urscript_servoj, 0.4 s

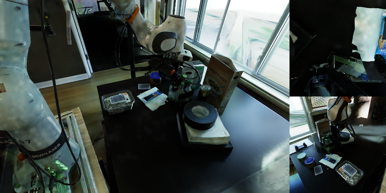R joints 17 23 -11 -121 8 143 -9, 580 67 161, 1 2 -100, -17 98 2, 70. Camera 152 -407 626, 38 66 -65, 86 -51 -1
servoj([0.2926, 0.3928, -0.1851, -2.1079, 0.1460, 2.4951, -0.1497])
rq_move(53)

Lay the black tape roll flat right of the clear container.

servoj([0.2298, 0.3893, -0.2273, -2.0843, 0.1238, 2.4490, -0.1936])
rq_move(52)
